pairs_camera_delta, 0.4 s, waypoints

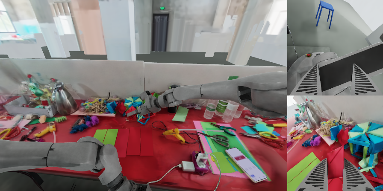R -83 127 797, -68 36 64, 65 -11 75, 46. L 36 496 360, 51 85 -10, -32 9 -94, 100. Base. Camera 612, -1 -87 -49

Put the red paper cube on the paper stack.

R: position x=+60 y=-64 z=-61 rotation rx=-0.5 ry=-5.8 rz=+11.7 grip=-1 | L: position x=+0 y=+0 z=+0 grip=+1 | base forward=+0 left=+0 turn_left=+0.0
